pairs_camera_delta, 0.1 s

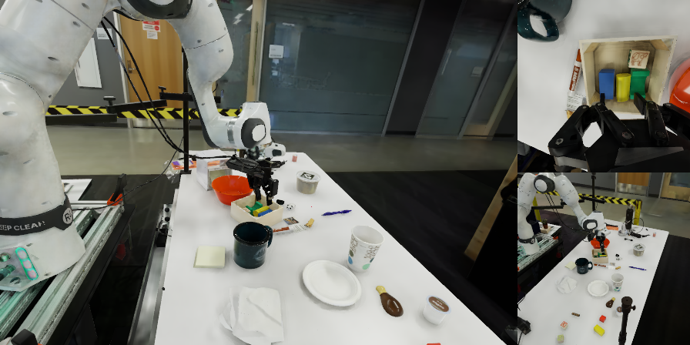R 18 101 913, 9 93 36, -67 -21 72, 51. Camera 531, 9 -91 -40

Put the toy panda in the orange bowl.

position x=+26 y=-29 z=-3 rotation rx=+2.3 ry=-6.4 rz=+2.0 grip=+4
